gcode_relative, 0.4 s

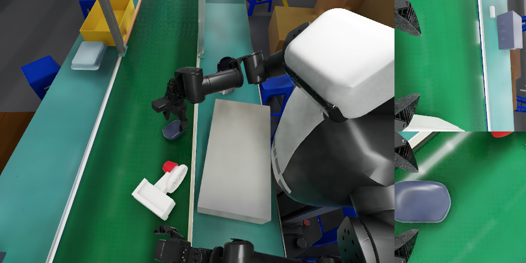R 450 -304 55, 17 19 -97, 72 -69 -1, 92. L 479 232 118, 79 -10 -61, -14 -99 -2, 92. Camera 311 245 922, 2 -52 -85, -100 -3 0

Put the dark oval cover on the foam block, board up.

T1 G91 G1 X5.5 Y4.1 Z-23.8
